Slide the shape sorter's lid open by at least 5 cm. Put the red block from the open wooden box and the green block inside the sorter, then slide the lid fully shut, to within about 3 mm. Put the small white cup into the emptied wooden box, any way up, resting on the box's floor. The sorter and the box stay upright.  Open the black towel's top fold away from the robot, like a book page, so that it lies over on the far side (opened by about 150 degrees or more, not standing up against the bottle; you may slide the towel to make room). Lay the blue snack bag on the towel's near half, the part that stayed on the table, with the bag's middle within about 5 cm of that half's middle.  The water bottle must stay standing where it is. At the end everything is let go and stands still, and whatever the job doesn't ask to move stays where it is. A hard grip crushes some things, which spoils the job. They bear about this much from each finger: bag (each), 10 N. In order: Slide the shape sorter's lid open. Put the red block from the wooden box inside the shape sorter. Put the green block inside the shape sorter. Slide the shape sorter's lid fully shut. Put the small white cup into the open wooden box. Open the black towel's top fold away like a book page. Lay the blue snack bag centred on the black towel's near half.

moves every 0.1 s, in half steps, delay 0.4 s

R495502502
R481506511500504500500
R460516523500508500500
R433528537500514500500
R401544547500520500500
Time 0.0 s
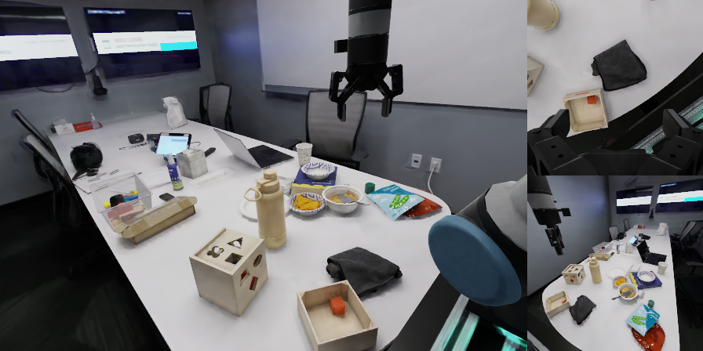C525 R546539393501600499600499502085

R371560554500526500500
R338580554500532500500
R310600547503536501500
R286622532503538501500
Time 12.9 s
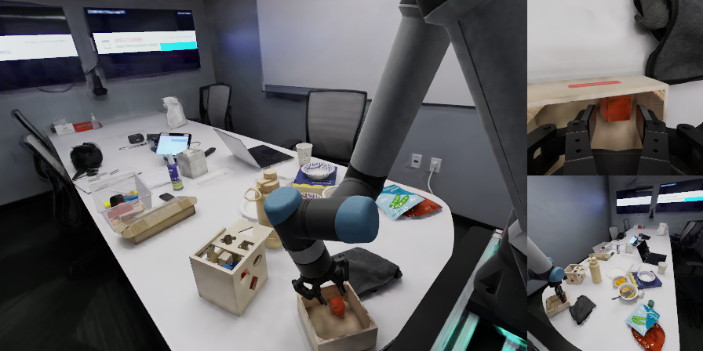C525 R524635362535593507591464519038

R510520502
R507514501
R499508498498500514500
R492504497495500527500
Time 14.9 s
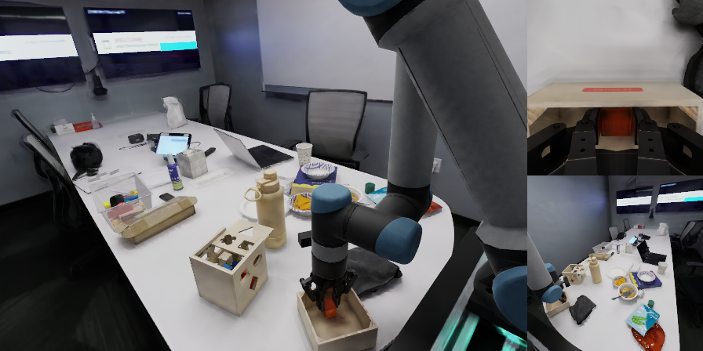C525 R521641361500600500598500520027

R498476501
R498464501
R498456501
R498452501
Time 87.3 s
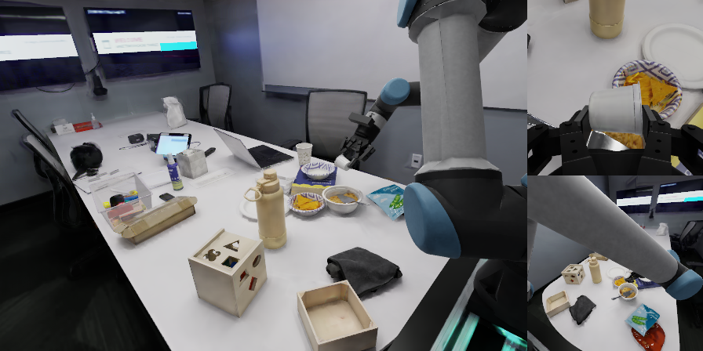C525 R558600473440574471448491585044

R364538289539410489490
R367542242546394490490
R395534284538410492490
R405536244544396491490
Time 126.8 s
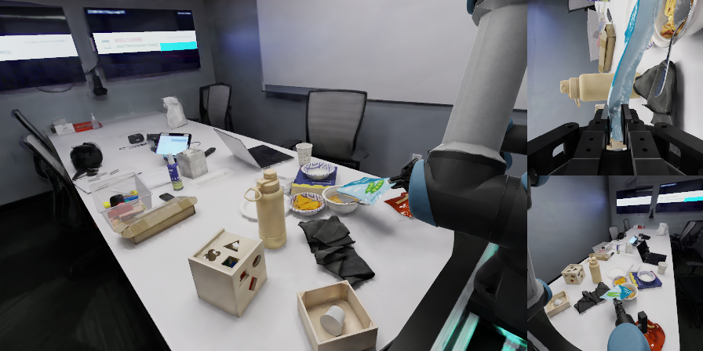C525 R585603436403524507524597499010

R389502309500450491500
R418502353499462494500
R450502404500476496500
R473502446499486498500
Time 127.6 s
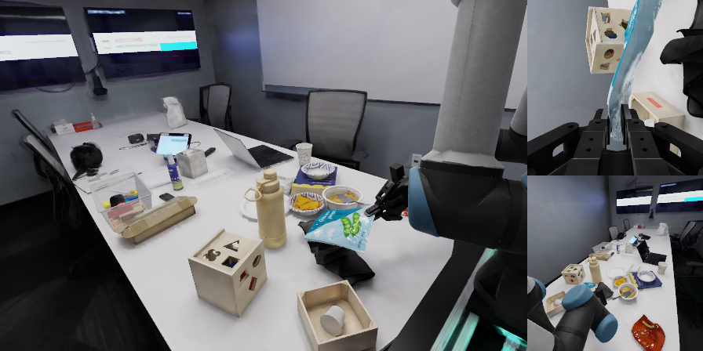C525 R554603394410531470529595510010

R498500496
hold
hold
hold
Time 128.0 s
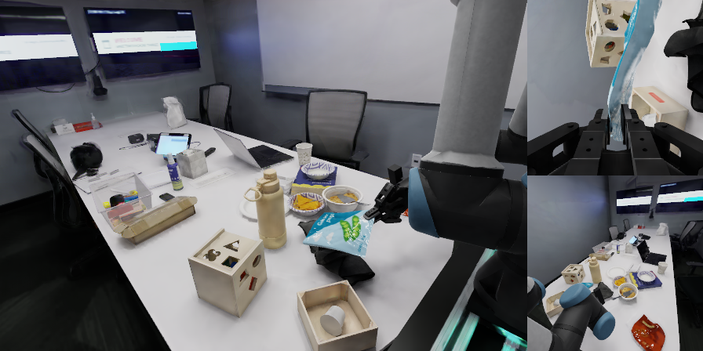C525 R553603392411531467529595511010

hold
R501512502501502497500
R503524501
R503536501502502495500
R503544501501502493500
R502542499501500493500
R502544499501500493500
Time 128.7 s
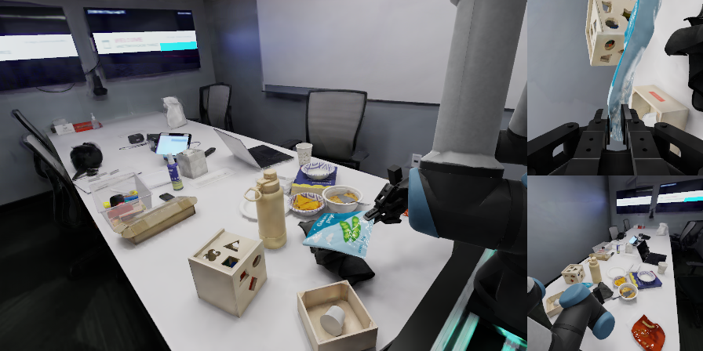C525 R553603391411531467529595511010

R502546499502500495500
R502548499502500495500
R503550497502500495500
R501544497
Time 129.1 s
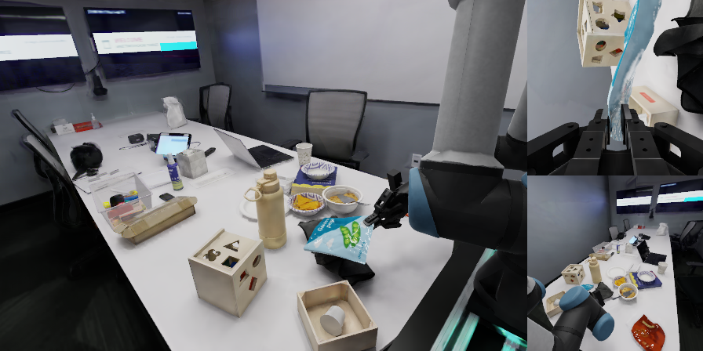C525 R553608392412534468531594512010

R503546497501502493500
R501546497501502493500
R504548498501502493500
R504550498501502493500
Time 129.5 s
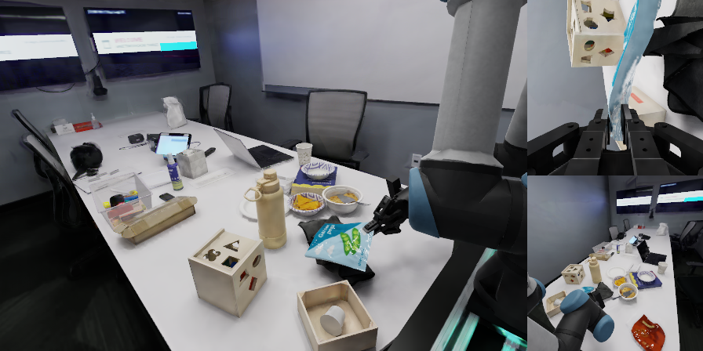C525 R553613391412536468534593513010

R504544498502500495500
R497542497503500492520
R491540495502500490520
R486540493504500485535
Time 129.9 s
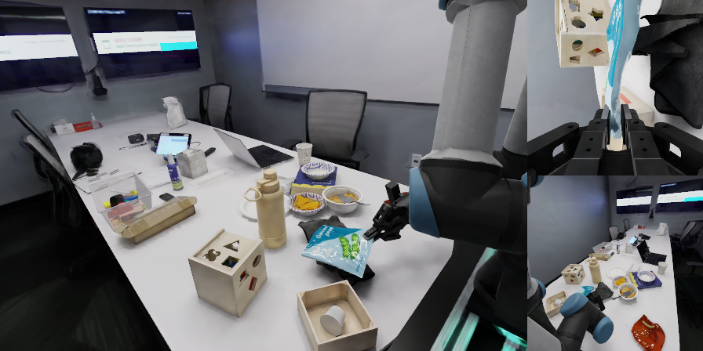C525 R554619391413539469536592514010

R481542493505500482534
R481540493507500481521
R481540493507500477535
R479542492508502474522
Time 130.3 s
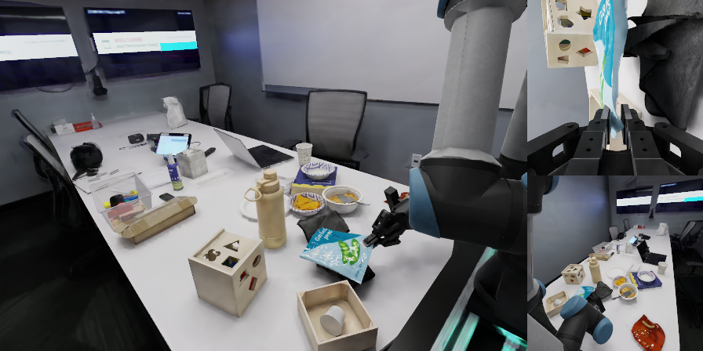C525 R554624391415542469539591515017

R479540492510502474520
R474536490512502464540
R468530488515500456527
R484524494514500458520
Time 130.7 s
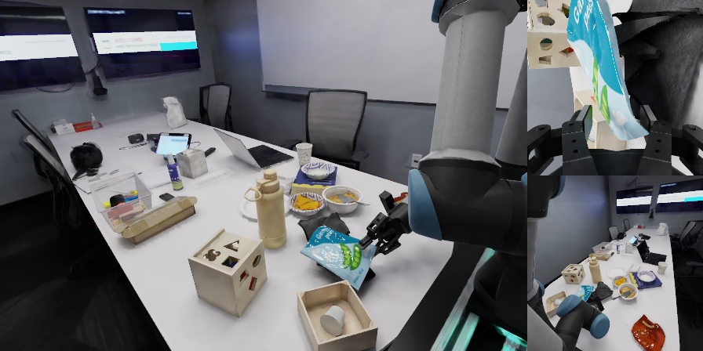C525 R552629390418549470546587517045

R503518501512500464520
R521516508511500471507
R529512511508500479500
R531516515507500486500
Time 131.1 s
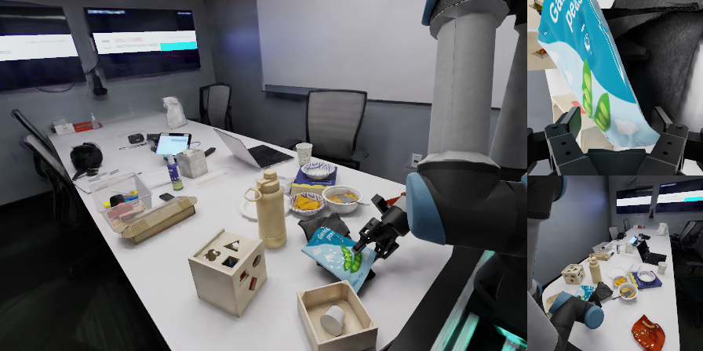C525 R549634389426562473558579521071

R532520516505500491500
R525520517
R524518524500502500500
R520514530498502505500
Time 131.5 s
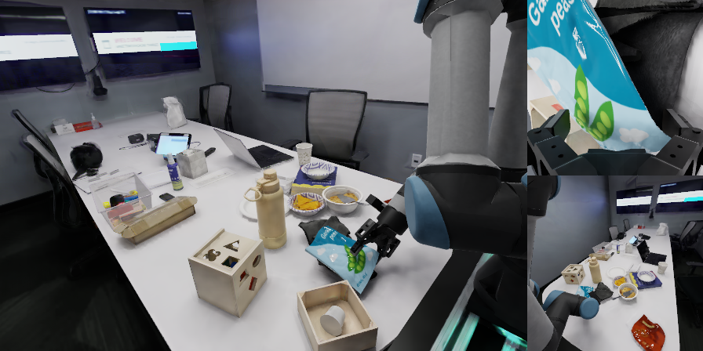C525 R550636389435572476568569525084

R518512534497502508500
R520508535498500505500
R522504538
R525502539
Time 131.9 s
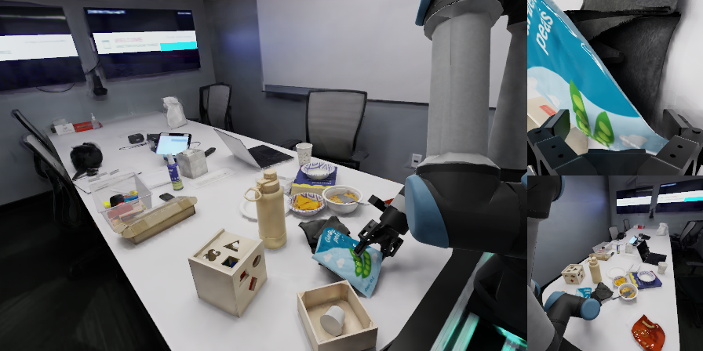C525 R553638391437574477570567526084

R523500536
R525490530
R524480524
R524470520
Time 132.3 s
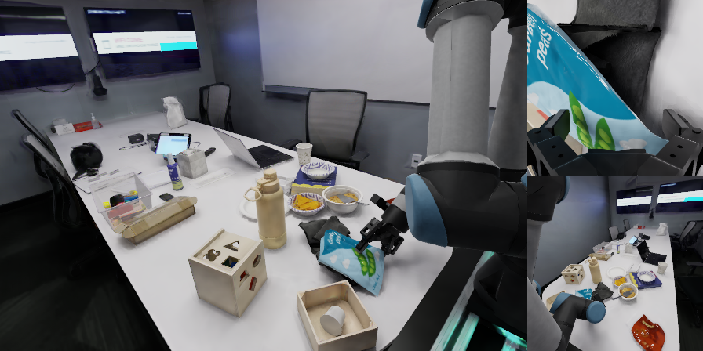C525 R555639395435572476568569525084

R524464518
R520458515
R516456510
R513452509
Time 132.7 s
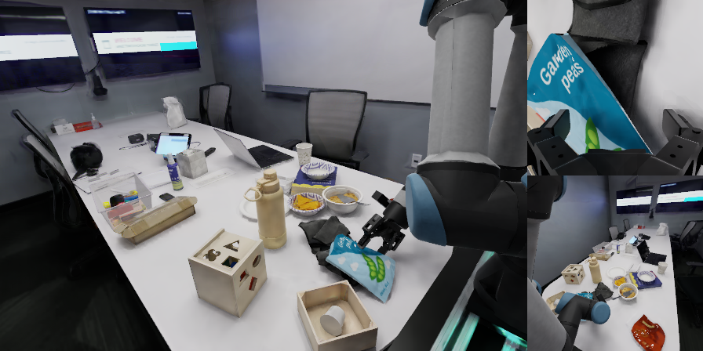C525 R558638399435572476568569525084

R510464507
R509462505
R507462506
R507458506
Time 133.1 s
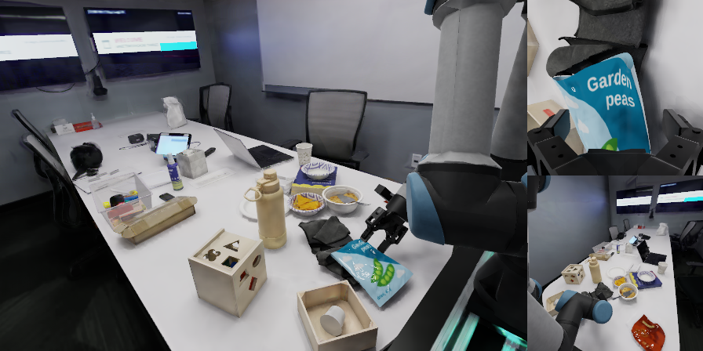C525 R560633400435572476568569525084

R506466504
R504474505
R503484503
R503492503
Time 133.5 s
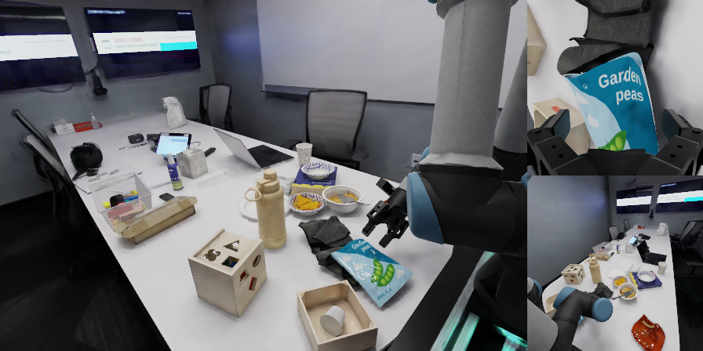C525 R561629401435572476568569525084

R503496503
R503498503
R503498503
hold
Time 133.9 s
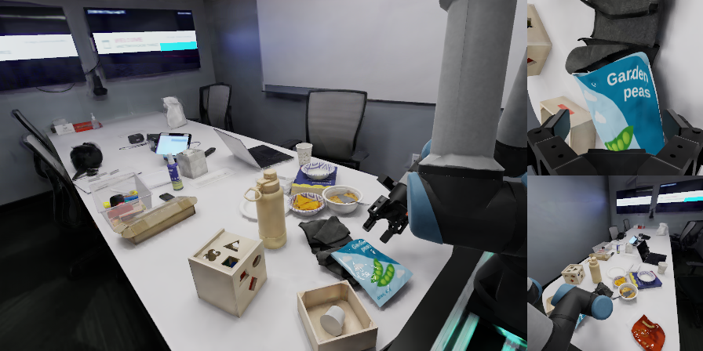C525 R561625401435572476568569525084

hold
hold
hold
hold
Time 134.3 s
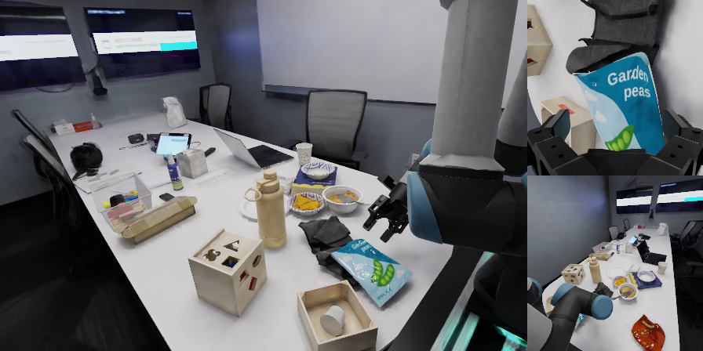C525 R561625401435572476568569525084

hold
R506502489496498495460
R512504479491498489460
R519504469486496484460
R523506463483494481490
R521504464484494483460
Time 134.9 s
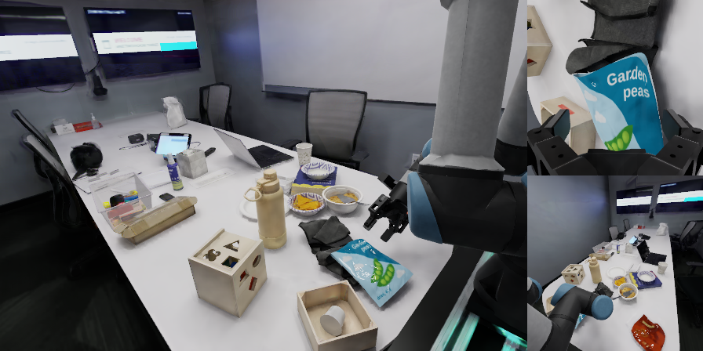C525 R562625401435572476568569525084

R523504463483494481460
R525504462482494480460
R526504460482494480460
R527504459481494478467
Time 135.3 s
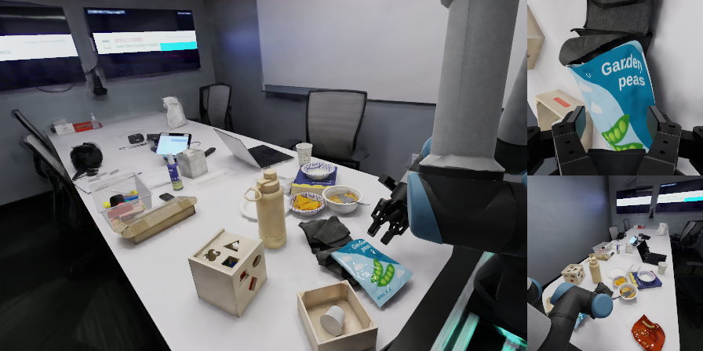C525 R564625398440575472571566523051

R523504463485494481481
R523504463485494481494
R523504463484494479495
R524504461481492478500
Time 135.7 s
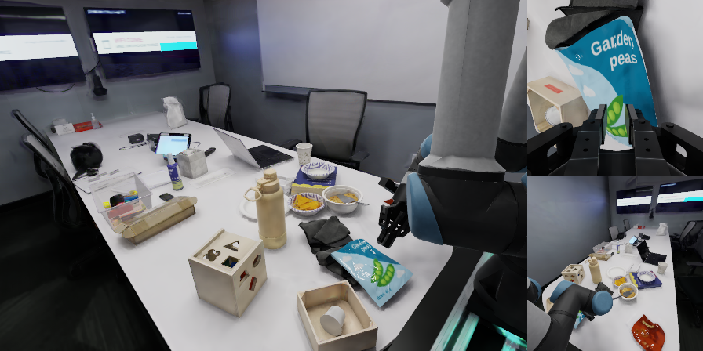C525 R567626394446577465576562520012

R525504458481492478500
R523504463485494481500
R523502463485494481499
R525502462484494479499
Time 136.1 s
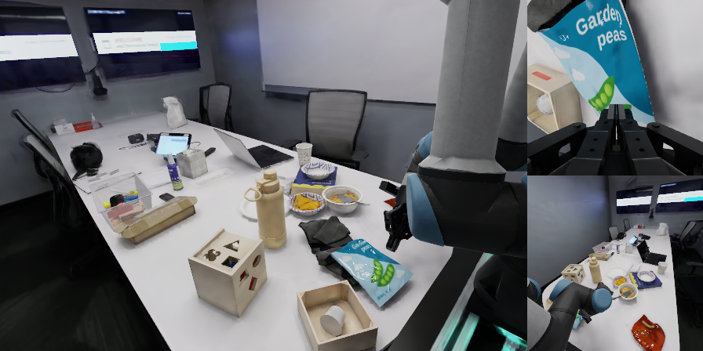C525 R570626389454578458580557518001

R526504460481494478499
R527504457481492478499
R523504463483494481499
R522504461483494481499
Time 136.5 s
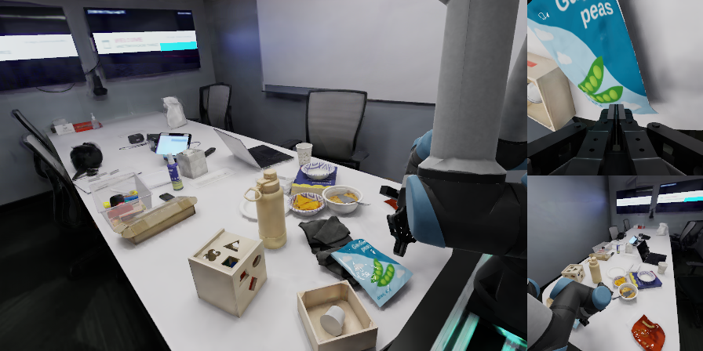C525 R573627385462579452585551516001

R524504461482494480499
R525504458481494478499
R527504457481492478499
R523504463483494481499
